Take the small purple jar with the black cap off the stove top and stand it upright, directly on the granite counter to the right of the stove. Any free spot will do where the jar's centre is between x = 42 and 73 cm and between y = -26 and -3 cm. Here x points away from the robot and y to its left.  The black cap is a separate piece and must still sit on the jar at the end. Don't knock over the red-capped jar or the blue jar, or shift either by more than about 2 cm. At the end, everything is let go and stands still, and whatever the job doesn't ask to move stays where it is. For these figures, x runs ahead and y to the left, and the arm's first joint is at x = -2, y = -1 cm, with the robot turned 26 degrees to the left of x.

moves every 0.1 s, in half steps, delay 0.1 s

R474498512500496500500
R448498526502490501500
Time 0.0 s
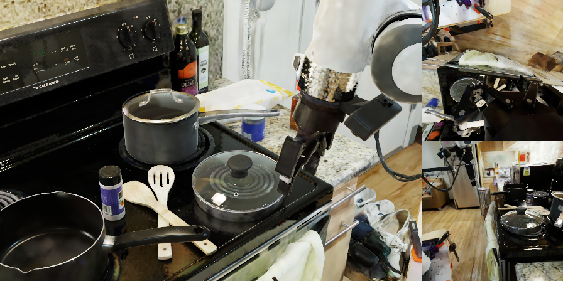C532 R539640442482598495444486419088e665547432

R422496538504484502500
R405496549504480500500
R395496556505476498500
R392496559506474496500
R389496559508472497500
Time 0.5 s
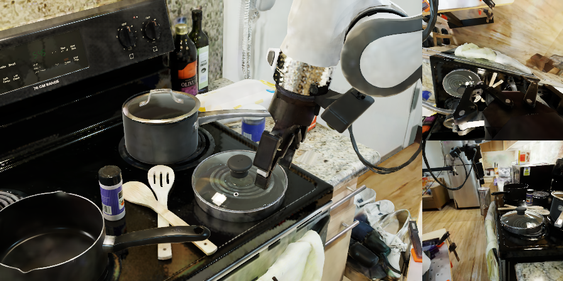C532 R526639447481598495453486413088e653543435

R389498559507470499500
R392498559507468499500
R392498559509468500500
R392498559509466500500
R392498559509466500500
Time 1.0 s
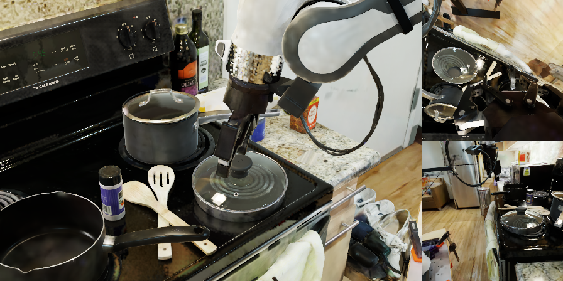C532 R509639455482598495469490406088e634540441

R392502559509464500500
R393504559509464500500
R394508558509466500500
R396510558509466500500
R397514557509466500500
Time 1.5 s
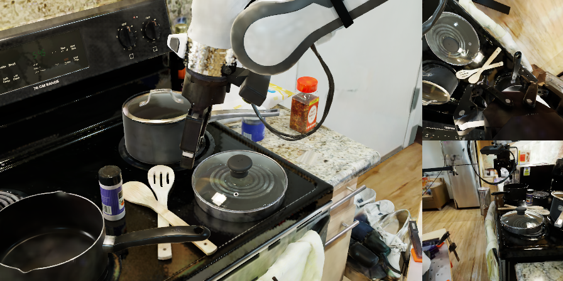C532 R492640463482598496488493401088e617541447

R399516558510468498500
R399520558510470498500
R401522557508470497500
R404526556508472497500
R407530555506474496500
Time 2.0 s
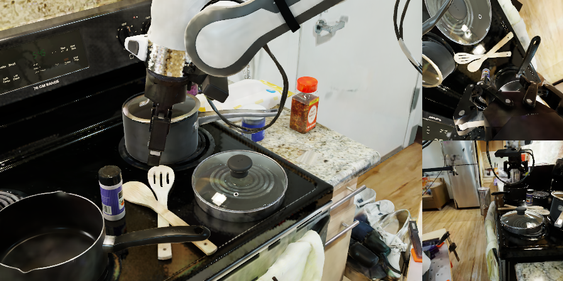C532 R476644470481598497505498400088e601547453

R430522544505482498500
R438522541504486497500
R446518538504488497500
R449516535504490497500
R458512531504492497500
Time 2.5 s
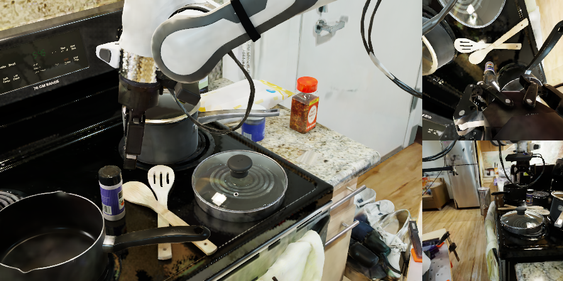C532 R465650476481598496513499401088e590553457

R464512529504494497500
R471510528504494497500
R474508525504494497500
R479506525504496495500
R480506523504496495500
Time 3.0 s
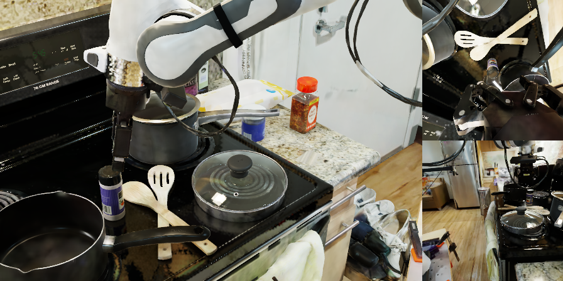C532 R459653478481598496514499401088e585557459

R482504523504496497500
R481506522
R486504520
R489500517504496497500
R494498517504496497500
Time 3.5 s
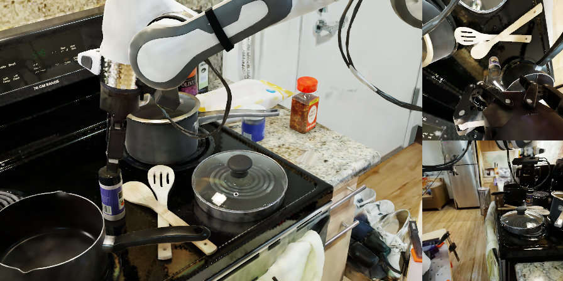C532 R457655479482598496514499401088e582559460

R497496516504496497500
R499494515504496497500
R499494515504496497500
R500496513
R500498509
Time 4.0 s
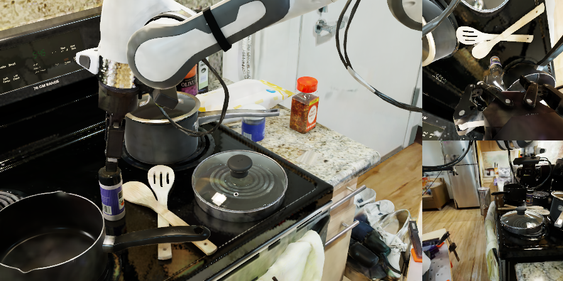C532 R456654481482598497515500401088e582560460

hold
hold
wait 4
R498520504
R495542511
R491562514
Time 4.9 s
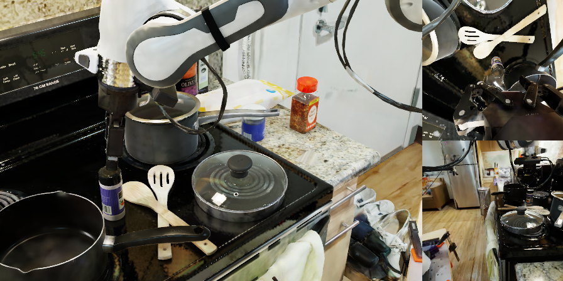C532 R457655481483599498515500401088e580561461

R485574517
R480572515501500503487
R479564512500500504487
R479550507502500505490
R479540506
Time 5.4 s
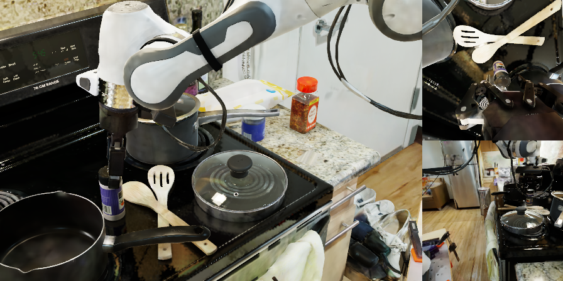C532 R456668483485599497516499401075e576565463

R482528505
R485520504
R486510502502500505460
R488504503502500505460
R488502501502500505460
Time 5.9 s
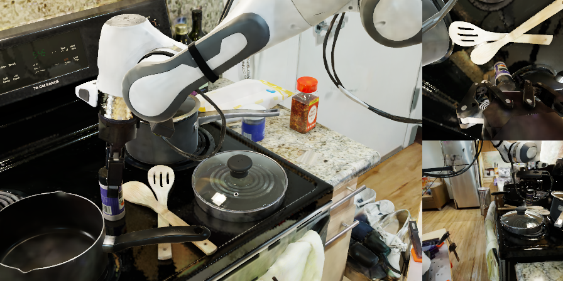C532 R455672484485599497516499401062e574568464

R490500502502500505460
R490502502502500505460
R490502502502502505460
R493502501501502503460
R496502500501500503460
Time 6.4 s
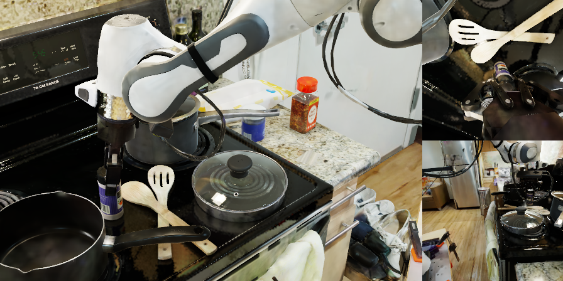C532 R454672484484599497516500401046e574568464

hold
hold
hold
hold
R503478499
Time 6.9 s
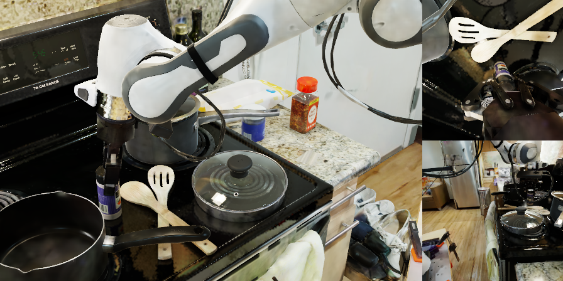C532 R453672484483598498516500401046e575567463

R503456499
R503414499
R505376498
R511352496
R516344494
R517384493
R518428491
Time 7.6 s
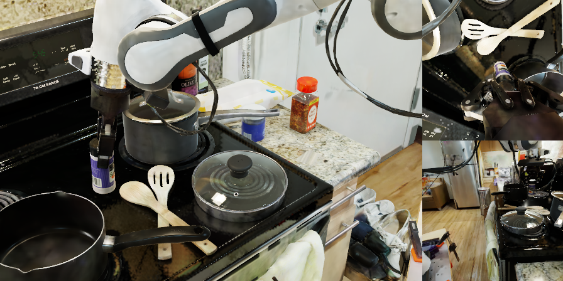C532 R452651485481598499516502401041e578563462

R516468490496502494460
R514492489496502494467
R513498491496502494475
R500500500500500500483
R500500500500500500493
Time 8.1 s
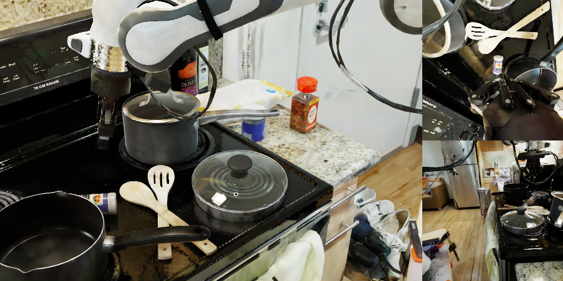C532 R453648485482598499516502401000e580562462

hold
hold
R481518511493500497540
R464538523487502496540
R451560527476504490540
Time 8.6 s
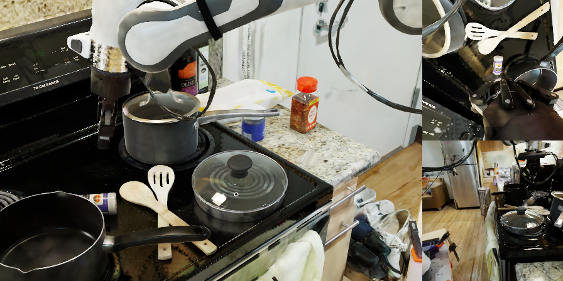C532 R452650485483598498516501401013e578564463

R444574528468504489540
R450560520472502493540
R455556509473500496535
R462546495475500497526
R469538485475500497517
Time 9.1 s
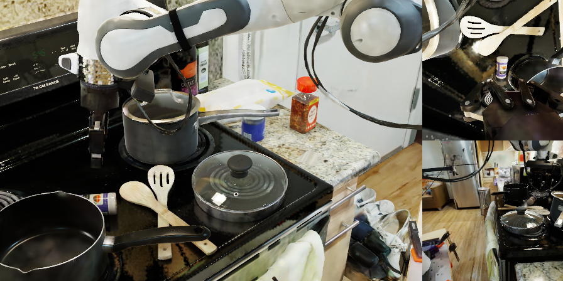C532 R447663490490599487513488401059e568577468

R473528487479500498507
R479522488482498500500
R483518489486498502500
R486514489488498503500
R490510488488498503500
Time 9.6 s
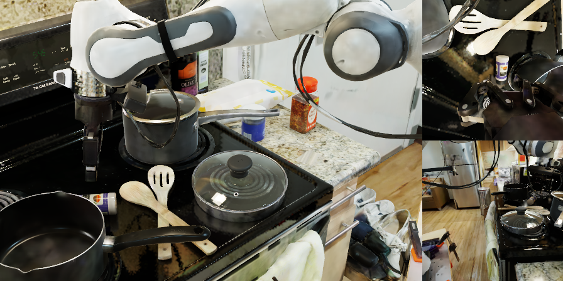C532 R444669488492598482512483402066e564585470

R490510488489500504500
R491510491489500504500
R489510490489500504500
R488506492491500505500
R488500492491500505500
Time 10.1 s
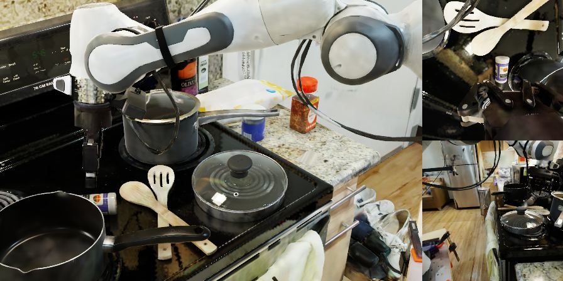C532 R444672487493598480512481402066e564587470

R487496494491500505500
R487494494491500505500
R489494495491500505500
R489494495491500505500
R493496497494498504500
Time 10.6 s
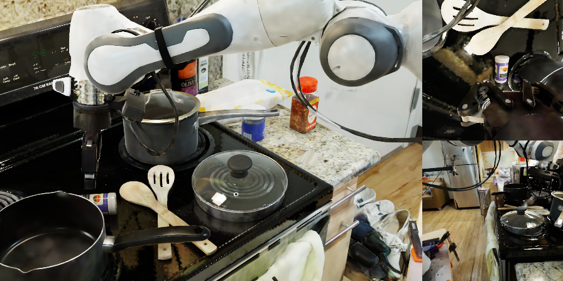C532 R444672487492597479512480403066e563587471

R496498500
hold
hold
hold
hold
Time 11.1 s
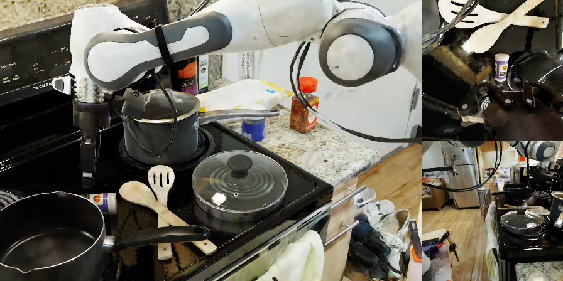C532 R443672487490597477513478403066e563589471

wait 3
R501520494
R498542490
R495558487
R492566485
R488560488
R487550489
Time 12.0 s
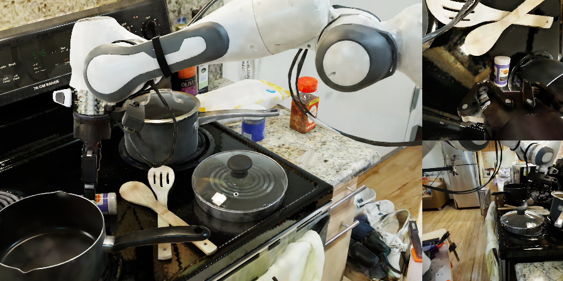C532 R443680485493597475513476404066e562591471

R488536492
R489526495
R490514497503502504460
R491508500503502504460
R491504500505502504460
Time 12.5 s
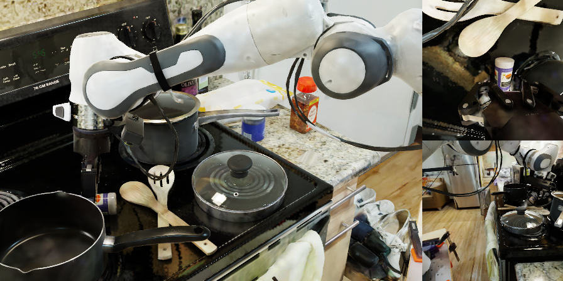C532 R443685483493597475513476404053e561594471

R491504500505502504460
R491504500505502504460
R496504500503502504460
R500504500502502501460
R504504502
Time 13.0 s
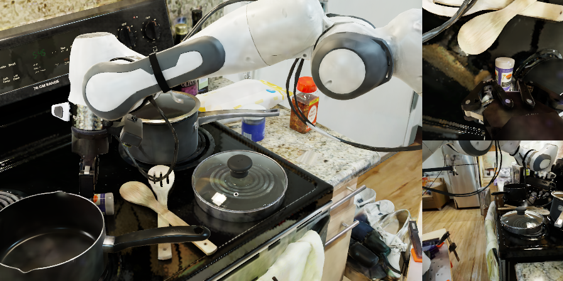C532 R441685483490597476513477404046e561594471

R504504502
R504504500
R506504501
R506490505
R507476508
R511452514
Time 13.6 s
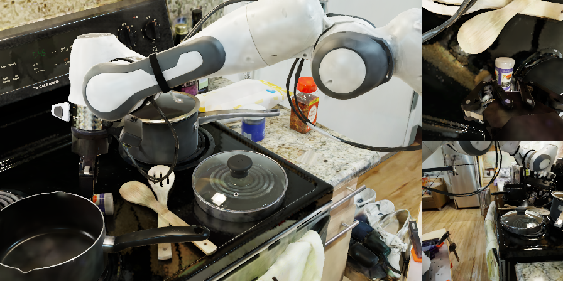C532 R441684484490597476513477403046e561593471

R513428520
R519398525
R530376526
R542368523
R553368519
R563378513
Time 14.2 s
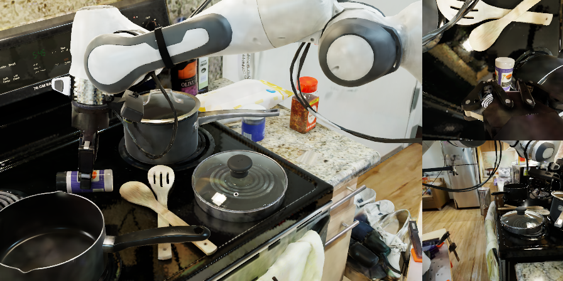C532 R442668488488597478513479403046e565586471

R570388507496500494490
R560420500496500494490
R546446496496498494490
R535470492495498496490
R526480493495498496490
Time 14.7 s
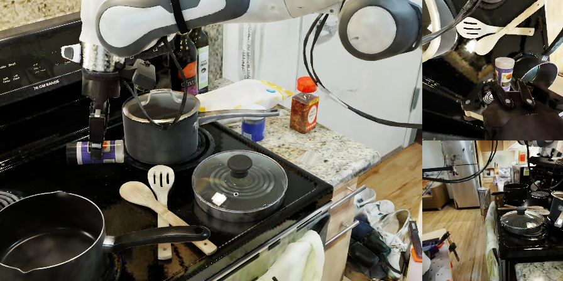C532 R449656490489597479512480403046e570577471

R521482494495498496490
R514480498
R512478497
R510480498
R505488498
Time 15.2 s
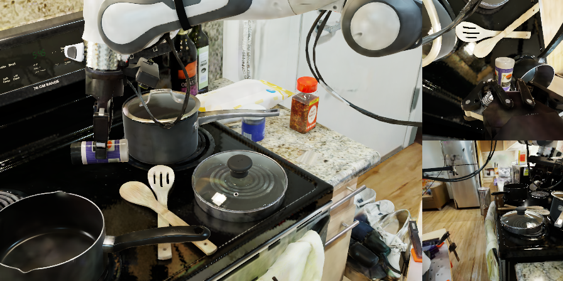C532 R451654489491597477512478403046e571575471

R501496498
R499502497
R496506498
R496506498
R496504500
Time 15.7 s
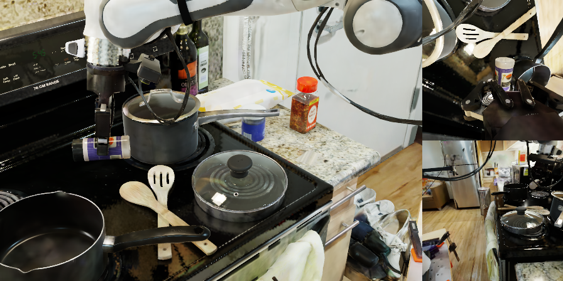C532 R451653489491597477513478403046e571574471

R496504503
R496504503
R496504503
R495504502
R496502500
R496502500
R495500502
R495498502
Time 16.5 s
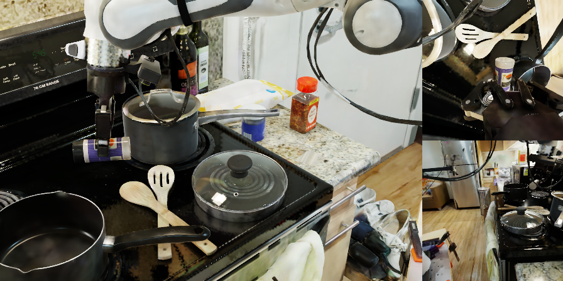C532 R451654489491597476513477403046e571575471

R495498502
R495498502
R495498502
R496500503
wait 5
R522488510
R545478522502502501490
R568468533504504502490
